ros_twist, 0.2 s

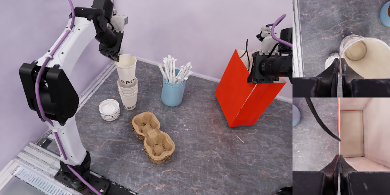R 495 -134 278, 68 34 -65, 44 -90 0, 2. L 411 367 269, 61 0 -79, 4 -100 3, 5. Camera -119 -2 733, 61 27 -74, 41 -91 0

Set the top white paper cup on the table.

right_twist: {linear: {x: 0.001, y: -0.003, z: -0.001}, angular: {x: 0.00, y: 0.00, z: 0.00}}
right_gripper: {position: 0.000}
left_twist: {linear: {x: 0.003, y: 0.000, z: 0.053}, angular: {x: 0.00, y: 0.00, z: 0.00}}
left_gripper: {position: 0.003}
